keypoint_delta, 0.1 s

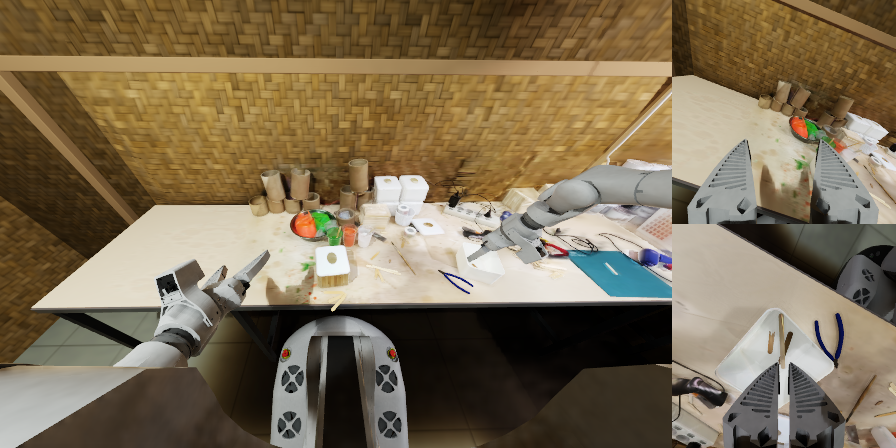R 539 583 468, -12 97 23, -90 -1 -44, 16. L -243 416 317, -2 39 92, 94 -32 15, 119. Base. Camera 637, 0 66 75, 100 -1 0

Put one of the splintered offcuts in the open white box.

R498484500504501501496500497 L500500500500500500500500500 B500500500
